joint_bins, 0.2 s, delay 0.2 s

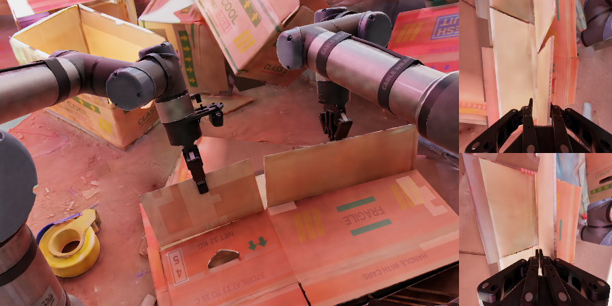R joints -61 -104 -87 -106 95 100, 451 -261 215, -44 -15 -88, -84 -26 47, 5. L joints -105 -91 -108 -88 67 60, 325 56 193, -38 -30 -88, -86 -25 45, 35. Camera -263 -51 867, 72 5 -69, 7 -100 0

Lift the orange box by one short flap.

128 128 128 128 128 128 0 128 128 128 128 128 128 0
